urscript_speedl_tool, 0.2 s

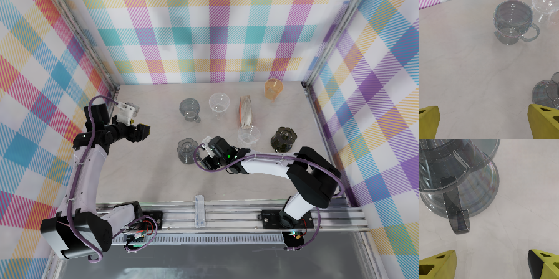R -12 802 370, -47 77 43, 69 1 73, 57. L -289 633 434, 32 64 70, 91 -1 -41, 70. Camera 854, -1 87 50, 100 1 0

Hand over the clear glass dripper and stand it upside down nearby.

speedl(in_tool([0.102, 0.149, -0.078, -0.69, -0.65, 0.64]), a=5) # right
rq_move(95) # right
speedl(in_tool([0.000, 0.000, 0.000, 0.00, 0.00, 0.00]), a=5) # left
rq_move(62) # left
